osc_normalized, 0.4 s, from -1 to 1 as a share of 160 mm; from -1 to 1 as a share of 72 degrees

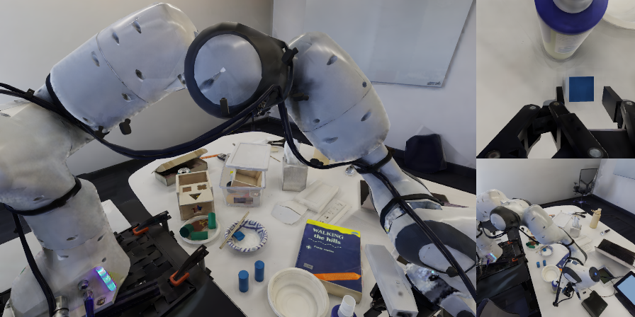R 393 -469 80, -20 29 -94, 81 59 0, 47. Camera -11 -470 647, 62 64 -45, 71 -71 -2

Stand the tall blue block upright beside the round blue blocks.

[-0.017, 0.022, -0.068, 0.000, 0.000, 0.000, -0.07]
